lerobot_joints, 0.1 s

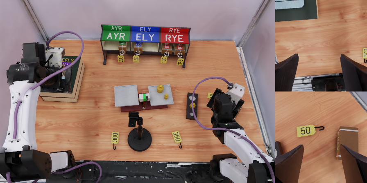R joints 6 58 17 11 32 19, 290 -360 98, 79 -46 -41, -51 -86 -1, 67. L joints 7 73 81 -69 7 12, 268 329 247, 51 -5 -86, -12 -99 -1, 74. Camera -164 16 965, 50 1 -86, 2 -100 0
{"right_j1.pos": 6.3, "right_j2.pos": 58.4, "right_j3.pos": 17.0, "right_j4.pos": 10.9, "right_j5.pos": 32.3, "right_j6.pos": 18.6, "right_grip.pos": 73, "left_j1.pos": 7.1, "left_j2.pos": 72.6, "left_j3.pos": 80.9, "left_j4.pos": -68.6, "left_j5.pos": 6.7, "left_j6.pos": 12.5, "left_grip.pos": 81}

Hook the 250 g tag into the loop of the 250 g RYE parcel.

{"right_j1.pos": -7.0, "right_j2.pos": 55.4, "right_j3.pos": 13.5, "right_j4.pos": 8.2, "right_j5.pos": 24.6, "right_j6.pos": 16.5, "right_grip.pos": 74, "left_j1.pos": 7.1, "left_j2.pos": 72.6, "left_j3.pos": 80.9, "left_j4.pos": -68.6, "left_j5.pos": 6.7, "left_j6.pos": 12.5, "left_grip.pos": 81}
